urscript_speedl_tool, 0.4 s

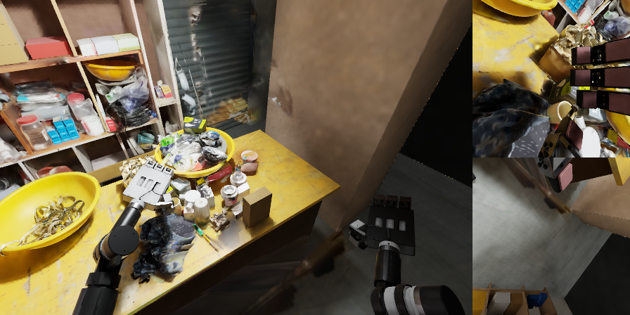R 458 671 418, -21 62 76, 97 6 21, 117, tips -37 85 167, 69 210 227, 67 239 202, 64 257 170. L -283 662 588, 68 60 43, 55 -2 -84, 29, tips -21 -99 155, -26 -131 148, -38 -147 121, -39 -166 96. Base. Camera 816, 0 62 78, 100 0 0

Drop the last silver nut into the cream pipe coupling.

speedl(in_tool([0.000, 0.000, 0.000, 0.00, 0.00, 0.00]), a=5) # right
rq_move(0) # right
set_thumb([0.000, 0.000, 0.000]) # right
set_index([0.000, 0.000, 0.000]) # right
set_middle([0.000, 0.000, 0.000]) # right
set_ring([0.000, 0.000, 0.000]) # right
speedl(in_tool([0.011, -0.018, 0.023, 0.00, 0.00, 0.00]), a=5) # left
rq_move(195) # left
set_thumb([0.000, 0.000, 0.000]) # left
set_index([0.000, 0.000, 0.000]) # left
set_middle([0.000, 0.000, 0.000]) # left
set_ring([0.000, 0.000, 0.000]) # left
set_base([0.000, 0.000, 0.000])
